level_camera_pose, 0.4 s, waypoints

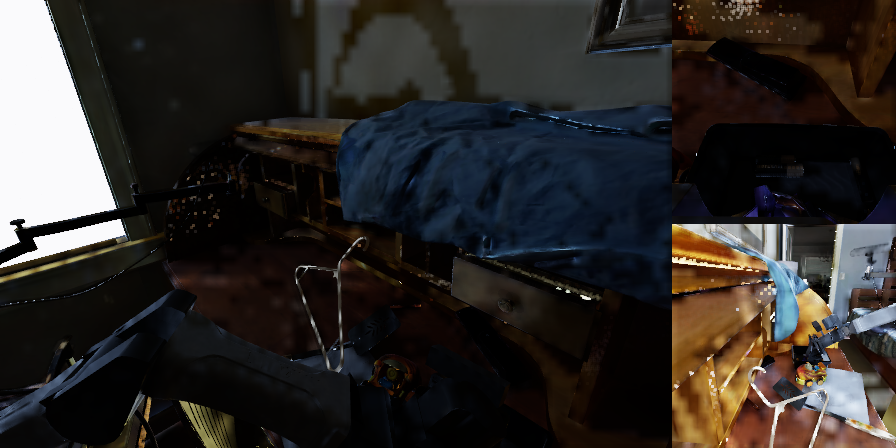R 155 495 322, 61 49 62, 70 2 -71, 48. Camera 517, -3 38 92, 100 7 0
R539624330561549562570502429048

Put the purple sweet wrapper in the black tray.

R539622330562548562570501429059
